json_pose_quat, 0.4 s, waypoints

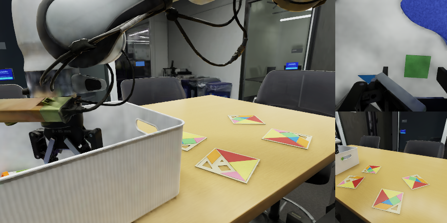R 446 545 42, -3 -2 -100, 58 81 -3, 75. Camera 26 535 273, 86 -45 -26, -47 -88 -2
{"arm": {"position": [0.446, 0.545, 0.042], "rotation": [0.009, -0.307, -0.951, 0.013], "gripper": 0.075}}

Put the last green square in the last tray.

{"arm": {"position": [0.457, 0.553, 0.016], "rotation": [0.000, -0.325, -0.946, 0.000], "gripper": 0.074}}
